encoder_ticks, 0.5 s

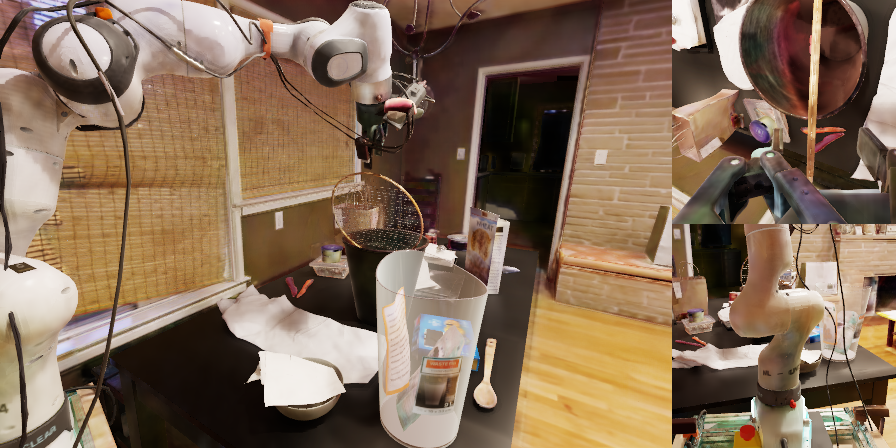R joints 24 17 -46 -78 40 109 -128, 725 -76 528, 46 30 -84, -84 -15 -52, 59. Camera 39 -619 553, 69 69 -22, 70 -71 0
2322,2246,1521,1164,2509,3288,592,59

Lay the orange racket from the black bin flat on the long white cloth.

2260,2339,1525,1299,2545,3206,581,60
